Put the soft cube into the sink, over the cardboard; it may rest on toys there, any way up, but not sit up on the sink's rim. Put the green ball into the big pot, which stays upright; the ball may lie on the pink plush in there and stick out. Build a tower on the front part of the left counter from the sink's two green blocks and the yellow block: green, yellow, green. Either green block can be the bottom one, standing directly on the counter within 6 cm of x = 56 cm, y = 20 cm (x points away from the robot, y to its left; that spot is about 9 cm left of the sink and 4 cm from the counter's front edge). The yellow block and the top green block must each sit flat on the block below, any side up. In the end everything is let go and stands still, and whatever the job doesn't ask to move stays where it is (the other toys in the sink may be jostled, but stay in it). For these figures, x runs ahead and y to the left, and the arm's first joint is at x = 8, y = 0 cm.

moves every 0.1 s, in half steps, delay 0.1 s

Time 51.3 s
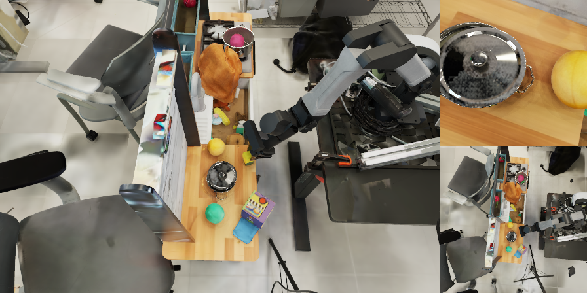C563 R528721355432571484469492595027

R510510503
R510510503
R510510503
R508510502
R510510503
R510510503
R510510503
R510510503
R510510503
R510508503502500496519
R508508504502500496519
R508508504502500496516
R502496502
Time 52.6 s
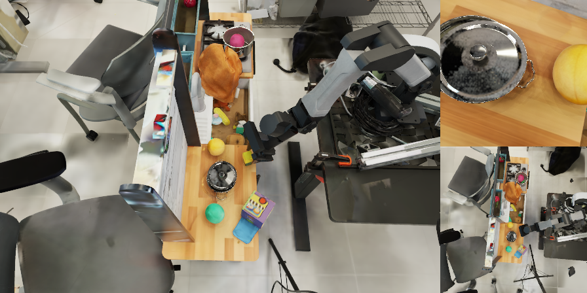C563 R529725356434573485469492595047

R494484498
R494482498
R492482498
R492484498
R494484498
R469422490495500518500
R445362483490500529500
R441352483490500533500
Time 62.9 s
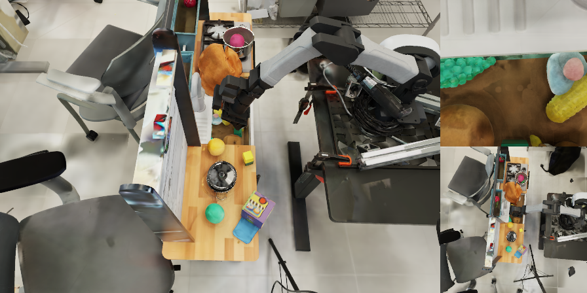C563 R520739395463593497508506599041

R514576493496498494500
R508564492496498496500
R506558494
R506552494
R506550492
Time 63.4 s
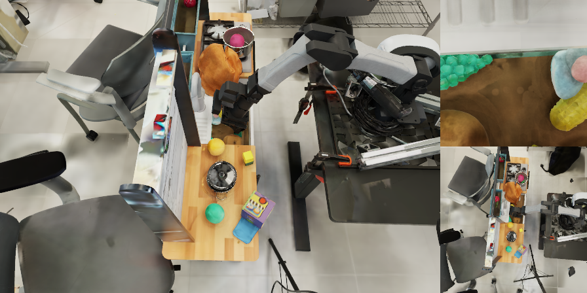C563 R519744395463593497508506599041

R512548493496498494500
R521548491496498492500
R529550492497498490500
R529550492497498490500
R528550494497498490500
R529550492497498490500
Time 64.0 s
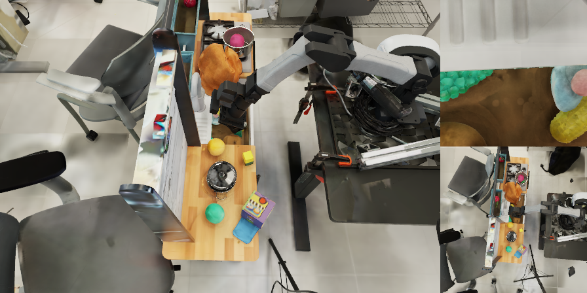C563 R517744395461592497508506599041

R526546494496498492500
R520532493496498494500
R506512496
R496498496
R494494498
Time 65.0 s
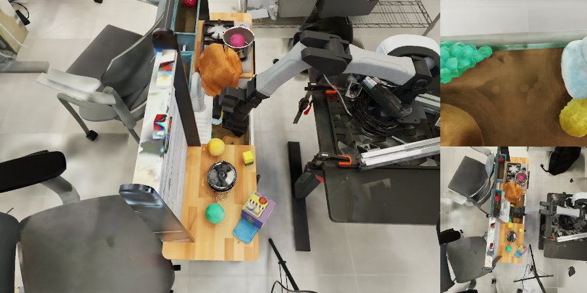C563 R521750394465594495507508599041

hold
hold
R500498500500500500493
R500498500500500500493
R500498500500500500487
R500498500500500500487
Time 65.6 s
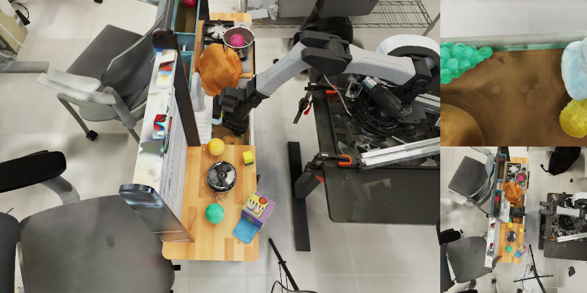C563 R521750394465594495507508599029

R500498500500500500487
R500498502502502500487
R500498502502502500487
R500498502502502500493
R502500504502502500493
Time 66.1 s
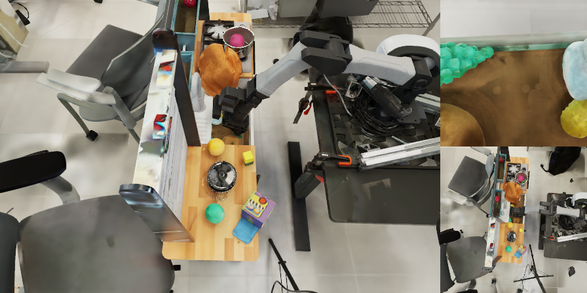C563 R521750394465594495507508599026

R500498504502502500493
hold
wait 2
R468448504501500510490
R436398506503500522490
R436398504503500522490
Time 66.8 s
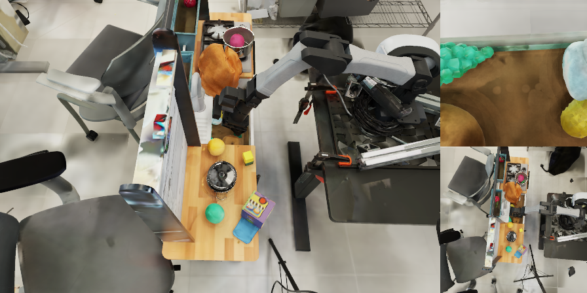C563 R520749394464593495507508599026

R444408505501500520490
R466428498501498514490
R490448493502496508490
R519438489504496502490
R531416492504496504490
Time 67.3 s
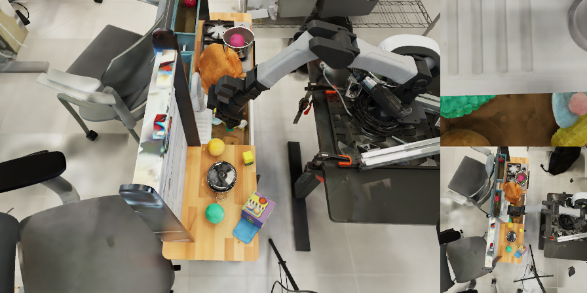C563 R514737395456590496506508599026

R529390486506492508490
R519372477507490514490
R516370459507484516490
R525378441507480516490
R537392418507474514490
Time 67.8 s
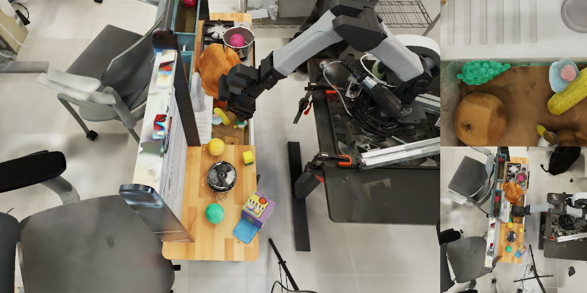C563 R522717390453588496501506600026

R546404403509470511490
R549422389508466508490
R547434383508466508490
R546460391506468504490
R544480400504470502490
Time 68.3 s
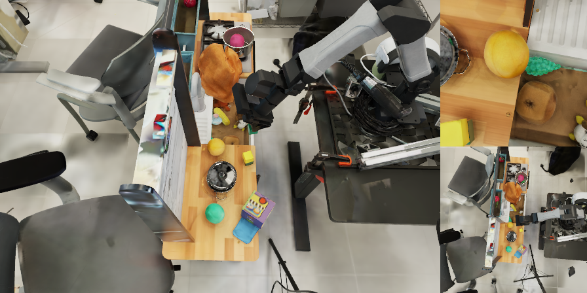C563 R532703368450586488480502598026

R532494426502478500490
R527500445500484500490
R514494471500490500490
R507492486
R504490494
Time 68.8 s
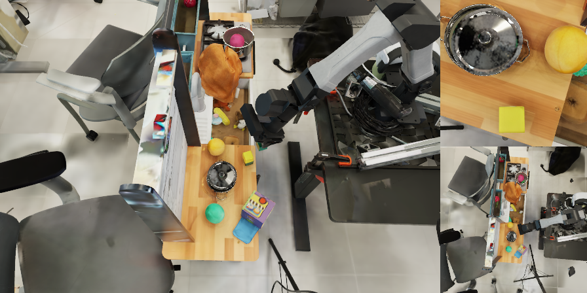C563 R537703358452586484471502596026

R504490496
R502490494
R504490496
R504492496
R504492496
R504496496
R504502500
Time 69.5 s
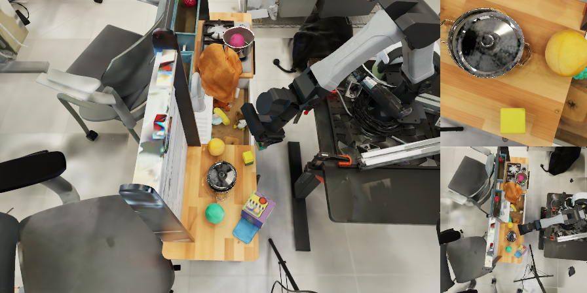C563 R536702357451586483469501595026

R506504502
R504504502
R504504502
R504504502
R504504502
R504504502
R504504502
R504504502
R482506497
R463508490
R443516485
R429526480
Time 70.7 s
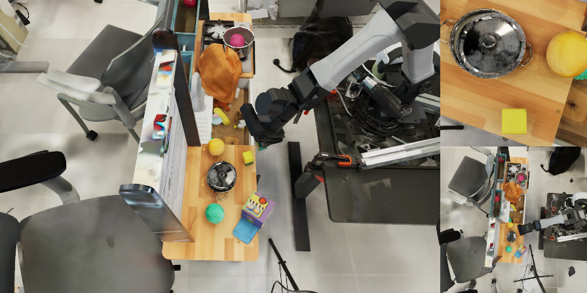C563 R534701357452586483469501595026

R455548487
R478562495
R496566500502502494490
R492562500
R486542497
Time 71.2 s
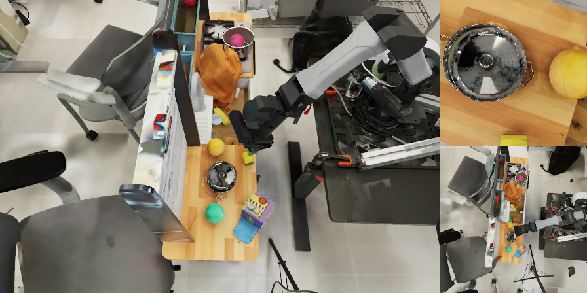C563 R529708355454587484469501595026

R480528495
R480522493
R480520493
R480522493
R482522495
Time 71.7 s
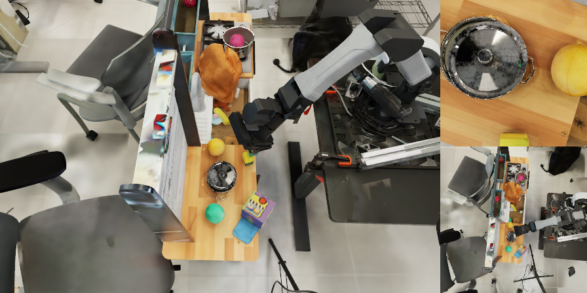C563 R529709355453587483469501595026

R484518495
R484506495
R482494495
R484488495498500506490
R490492497
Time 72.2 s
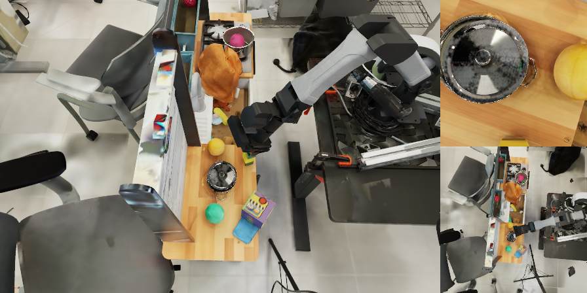C563 R527711354452586483469501595026

hold
R504500500
R504500500
R504500500
R504500500
R504500500
R504500500
R504500500
R504500502
R504500500
R504504502
R504508502
R504512502
R506516502
R506520502
R506524502
R506524502
R504522502
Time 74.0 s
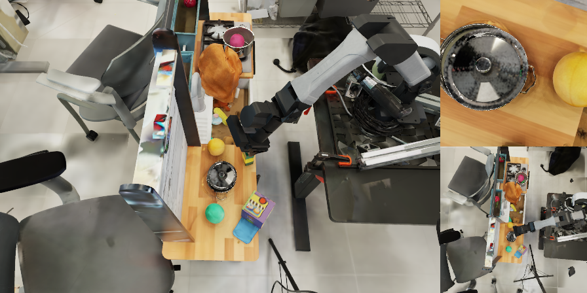C563 R527712354452586483469501595026

R502516500
R502514500
R502514500
R502514500
R502512500
R504510502
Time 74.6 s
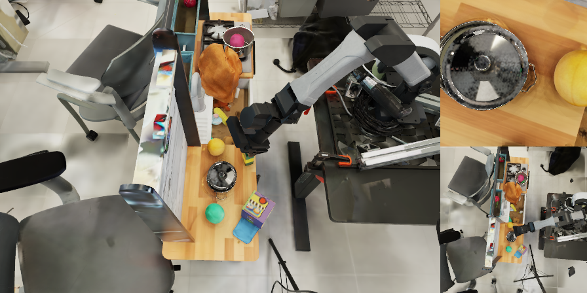C563 R526713354451586483469501595025

R506510502
R508510502
R510510503
R510510503
R510510503
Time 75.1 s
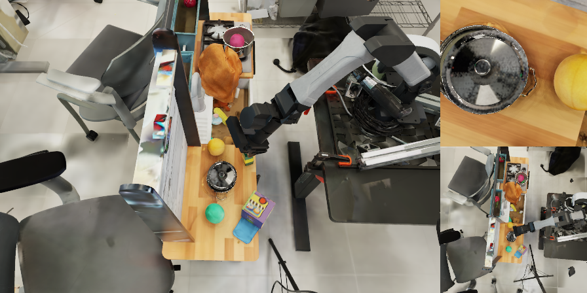C563 R526713354450585483469501595025

R506506502500500498524
R502504502500498500524
R500502502502498498519
R492494500
R468422494497500518500
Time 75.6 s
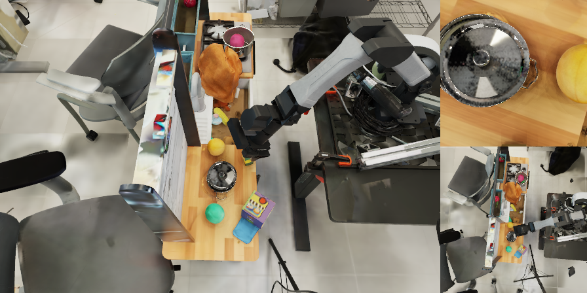C563 R528716355452586483469501595048

R445354487492500532500
R441336485490498535500
R437326482490498537500
R451342479492496536500
R465366478498492532500
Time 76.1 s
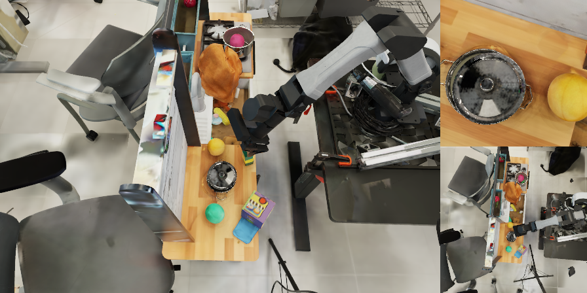C563 R522700353442579480469501595048

R511408443510470527500
R552440405523450525500
R583462377533434524500
R588472367535426524500
R571470388533432526500
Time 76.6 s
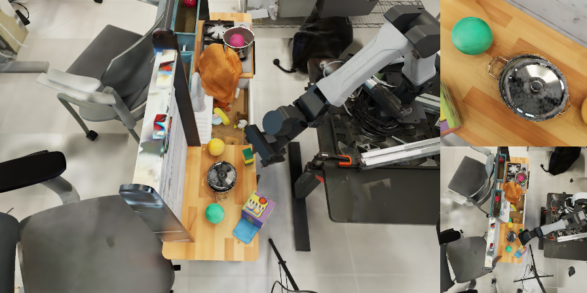C563 R537701335447580472441488580048

R547464411528440528500
R522458437520456527500
R503456456515468525500
R485452479507482520500
R477450491503492518500
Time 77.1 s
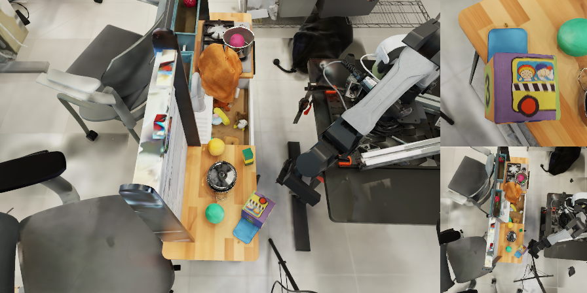C563 R549704323452581467421475556048

R474452496501498516500
R476452499499498514500
R478454497497498512500
R478454495497498512500
R478454495495500512500
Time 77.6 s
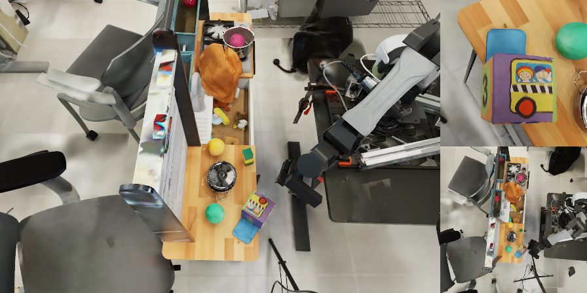C563 R548703323450581468421472554048

R482458495495500510500
R486470495496500508500
R494488496
hold
R502506500
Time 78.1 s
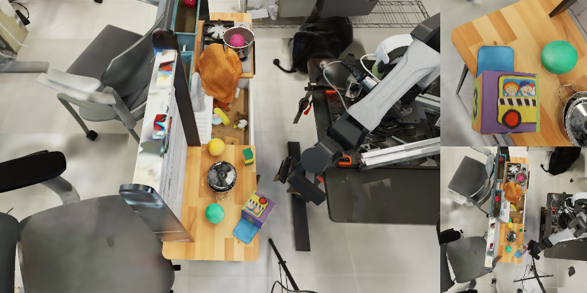C563 R545697322446577466422469554048

R502506502
R502506502
R502506502
R502506500
R502506500
R502506500
R502506500
R502506500
R489520487500500494526
R478534473499500490526
R460550458497500486516
R459564454497498480500
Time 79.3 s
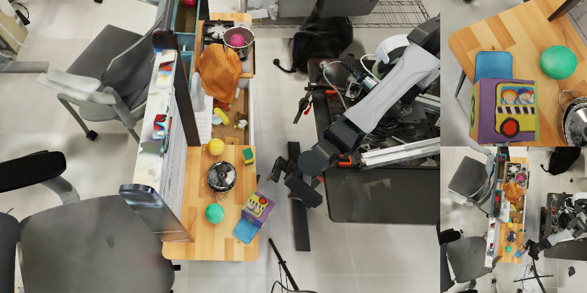C563 R541699318445576466422469555075

R476572469497498476500
R493574484497500476500
R508568502497502476500
R512562507497502478500
R512544505497502482500
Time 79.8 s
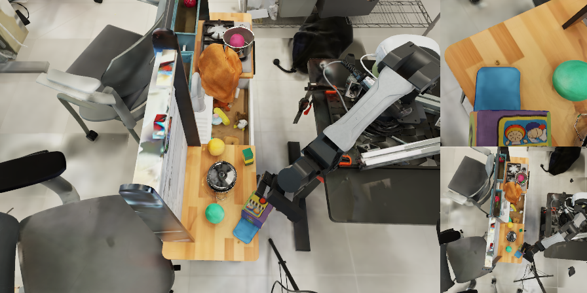C563 R536710314451580464419475554075

R508528502497502486500
R506518500497502490500
R506516498497502490500
R506516500497502490500
R506516500499502490500
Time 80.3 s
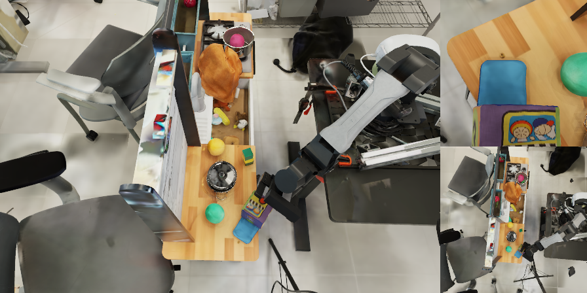C563 R536711314453580463419477554075

R506514502499502490500
R506514504500502492500
R508510504
R504506502
hold
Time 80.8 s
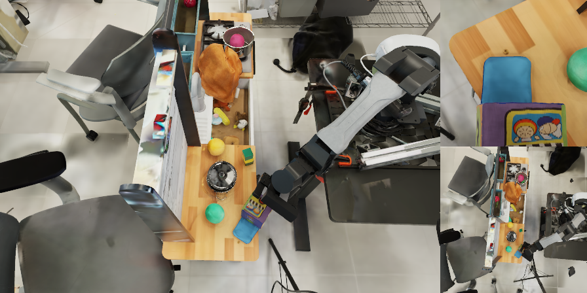C563 R537713314456582464419481555075

hold
R498498498
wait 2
R494498502
R488498505
R483500509
R481500513
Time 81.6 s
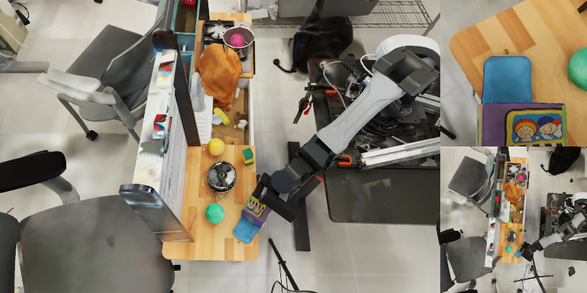C563 R536713314456582463419481555075

R487506513496498494500
R493508510495498490500
R498510506491496485500
R502510504491496483500
R504512502491496481500
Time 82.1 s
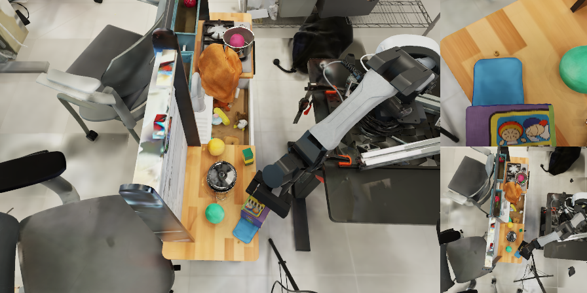C563 R533714316460582460418487556075

R506510502489498481500
R508512502489498481500
R512512503489498479500
R512512503493498484500
R514510503497500488500
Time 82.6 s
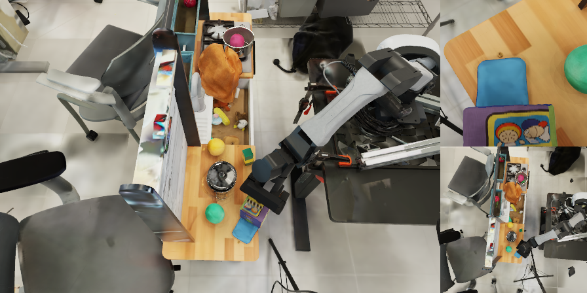C563 R533714316467583454417499556075

R514508501498500492500
R512508501
R510506501
R508506502
R508506502
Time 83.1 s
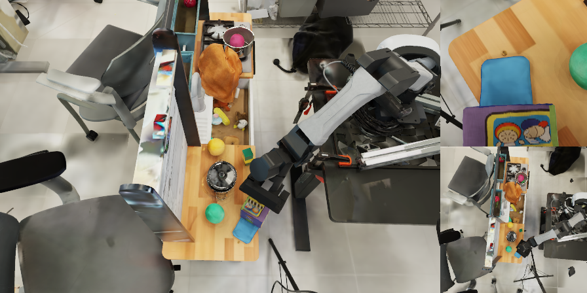C563 R534715316469583453417501556075

R506506502
R504504502
hold
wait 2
R500502502502500502495
R500502502502500502495
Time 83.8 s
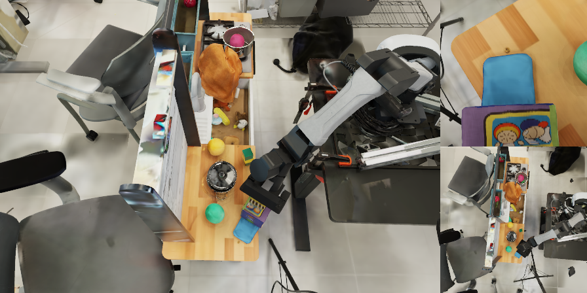C563 R534715316470583453417502556074

R500502502502500500492
R500502502502500500492
R500502502502500502495
R500502502502500502492
R500502502502500502495
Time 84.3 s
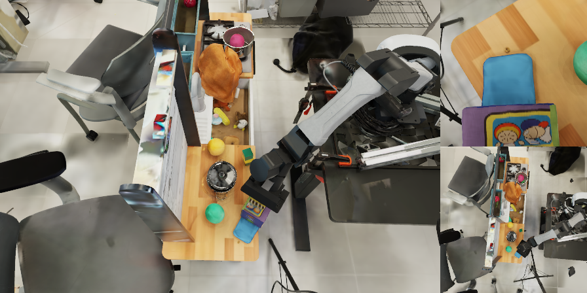C563 R534715316470583453417502556066

R500502502502500502495
R500502502502500500506
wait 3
R486432491491500510500
R473364482485500521500
R473342482481500521500
R469324482479500523500
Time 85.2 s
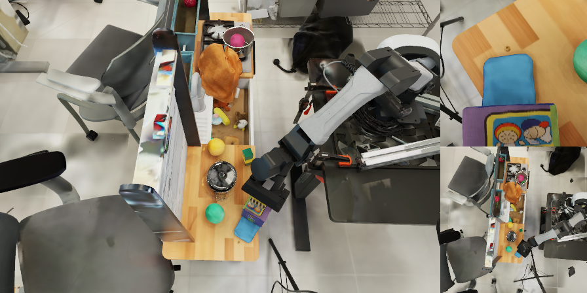C563 R535711316469583453417501556066

R469326486477502523500
R482346499477504517500
R496374534477520515500
R502390562475534515500
R501404592475550521500
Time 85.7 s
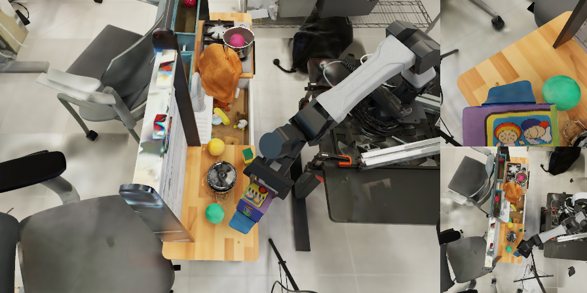C563 R533691318460576448420499560066

R480404603472562530500
R465404622472570540500
R454406636471574546500
R445418649475568547500
R439430655477562547500
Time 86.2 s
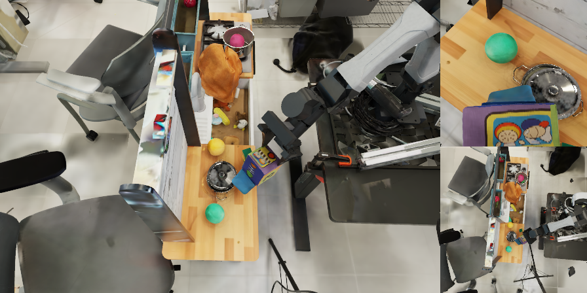C563 R538688346437569466452500588066

R435444652481550547500
R439454649485540545500
R440466637488530541500
R439478627490524539500
R439504611492516534500
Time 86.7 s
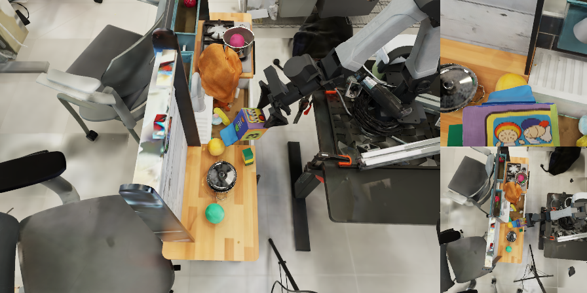C563 R531691379419558487483499599066

R450534597494508526500
R455546584497502522500
R451540577499498522500
R430516558501496524500
R405492543502494526500
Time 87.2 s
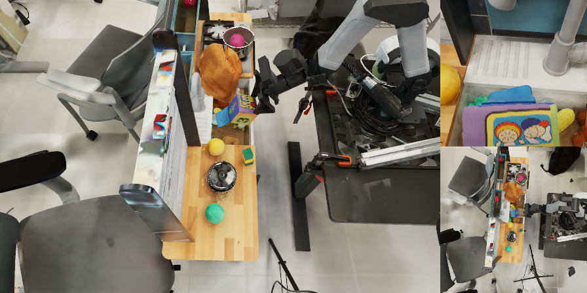C563 R530711399420559494494502600066

R392466524502492530500
R399458514502494528500
R429458508503494524500
R454464505501496518500
R466464504501496516500
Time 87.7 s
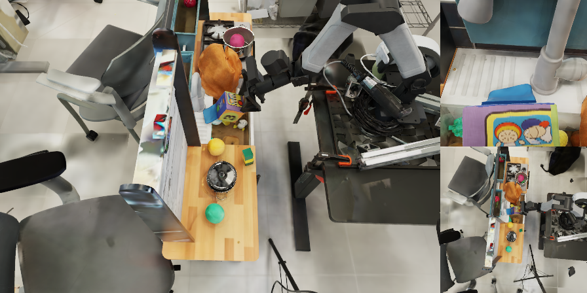C563 R519712402416554494494501600066

R468464504501494516500
R468464504501494516500
R468462504501496516500
R468464504501496514500
R476472503501496512500
R486482499502496508500
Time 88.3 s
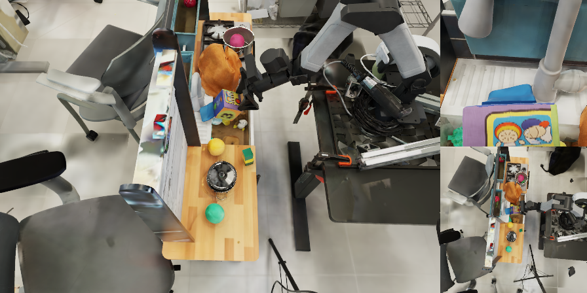C563 R515709402413549493493501600066

R496492500
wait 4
R512514499500502492500
R522528499503502484500
R532542500503504478500
R542554500504504470500
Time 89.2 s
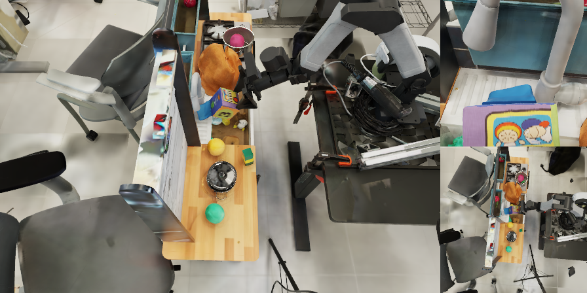C563 R515708402413549492491500600066

R550564501502506466500
R554570501502506462500
R549572517502510462500
R544572531502514460500
R538572542502516458500
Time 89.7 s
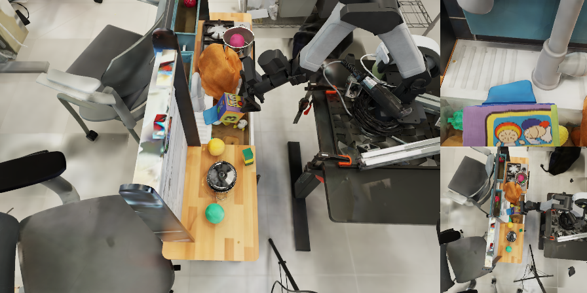C563 R520714403419559493492501600066

R537568550504518458500
R537570544503516456500
R540570542505516456500
R538566538505514456500
R542566529505512456500
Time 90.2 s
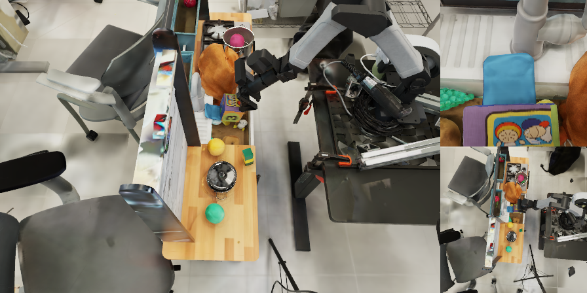C563 R520723410431572499500502600066

R545556515502508462500
R548546505502506470500
R546536503501504476500
R538528502503504480500
R532526504503504484500
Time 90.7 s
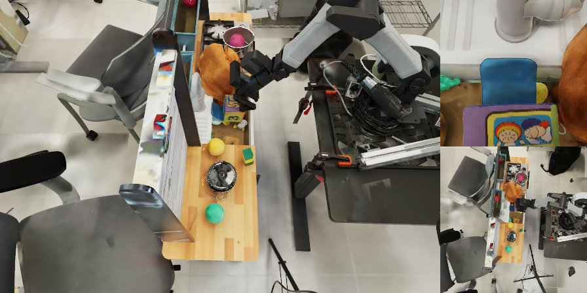C563 R522726412438579500501501600066

R530524504503504484500
R524522503503504488500
R518514501500502492500
R508506500
hold
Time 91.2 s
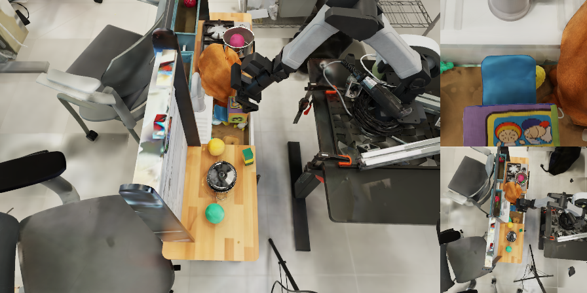C563 R526729412443582502503500600066

hold
hold
hold
R500500500500500500514
R500500500500500500509
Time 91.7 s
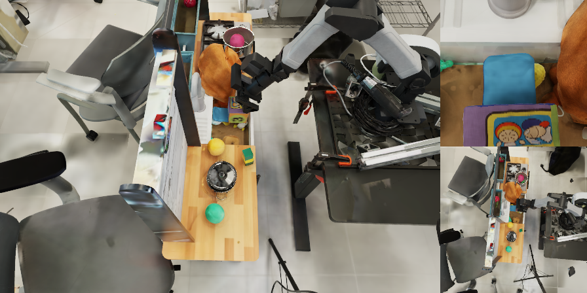C563 R526729412443582502503500600068

R500500498500500500506
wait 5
R506506498498500498500
R514512497498500494500
R522516495499500490500
R530520494497500488500
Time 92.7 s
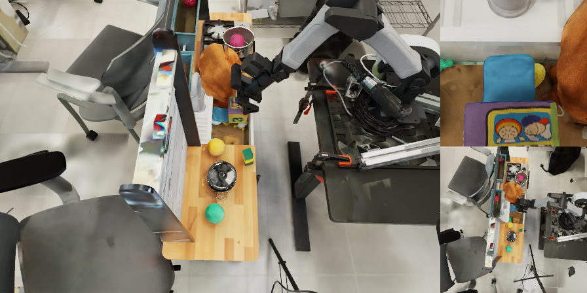C563 R527730412444583502503500600075

R535522492497500486500
R541522490497500484500
R547524489495500480500
R551524489495500478500
R553524487495500478500
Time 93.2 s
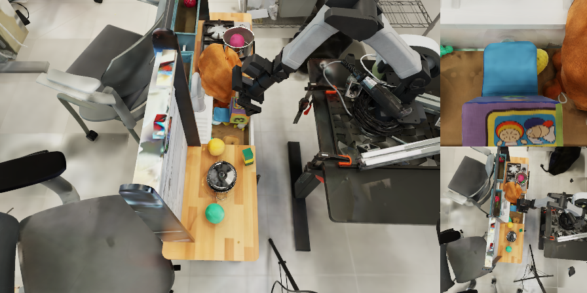C563 R531731411449586501503501600075

R551524487495500478500
R545520489495500482500
R539518490497500484500
R533516492497500488500
R526514494497500490500
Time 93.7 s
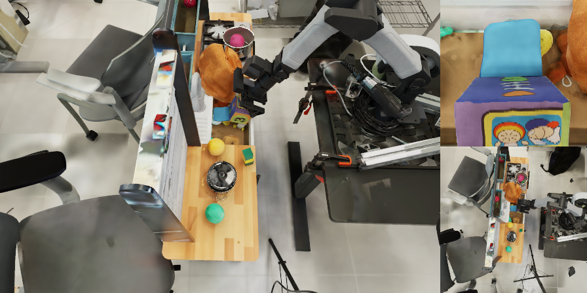C563 R534732411454589500503502600075

R524514493497500490500
R524514493497500490500
R520512493498500492500
R516510495498500494500
R510506497
